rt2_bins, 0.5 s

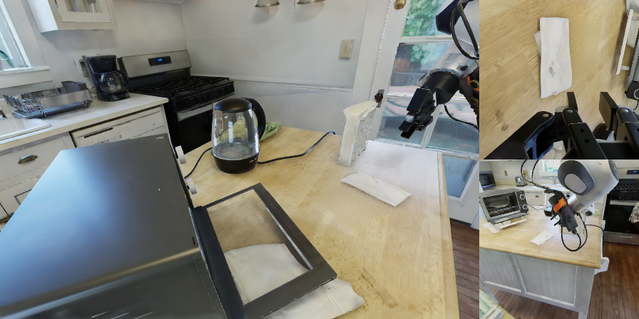R 479 -226 140, 13 73 -67, 8 66 74, 30. Camera 299 476 383, 70 -54 -46, -63 -77 -5

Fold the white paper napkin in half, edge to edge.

0 128 128 128 127 128 128 168
